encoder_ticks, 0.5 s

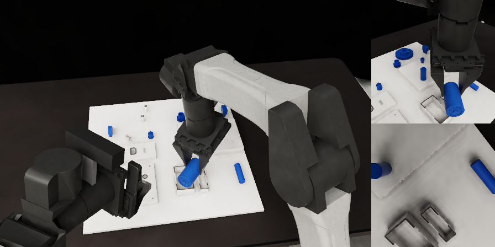R joints 23 118 102 -72 9 64, 353 -89 86, 11 -13 -99, -66 -75 2, 30. L joints -33 63 32 13 11 1, 283 33 151, 69 -66 -31, -68 -73 3, 48. Camera -121 10 706, 69 -12 -71, -16 -99 0
2306,3386,3212,1232,2151,2772,30,1675,2764,2413,2190,2169,2065,48

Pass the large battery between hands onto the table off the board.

2330,3353,3245,1169,2177,2895,0,1635,2826,2361,2337,2197,2089,50
